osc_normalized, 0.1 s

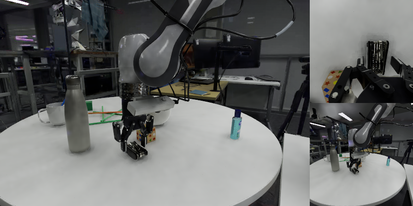R 548 224 26, -1 1 -100, 29 96 0, 66. Camera 186 601 306, 58 -78 -25, -80 -60 1

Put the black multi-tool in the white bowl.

[-0.002, 0.000, -0.014, 0.000, 0.000, 0.000, -0.52]
